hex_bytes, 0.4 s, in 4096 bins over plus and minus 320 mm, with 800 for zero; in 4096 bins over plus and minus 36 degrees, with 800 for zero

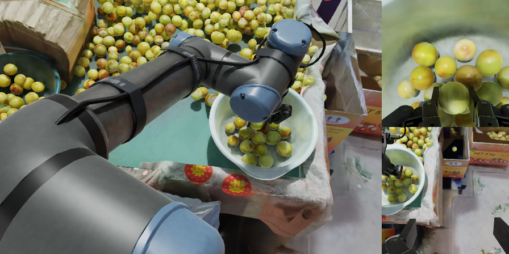R 396 347 187, 4 89 46, 100 0 -9, 88. L 182 701 408, 0 100 0, 98 0 -21, 34. Camera 757, 1 87 49, 100 -1 0

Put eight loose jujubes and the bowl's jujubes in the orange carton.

8008008008008008000008017FF80481D7F67FB5E4
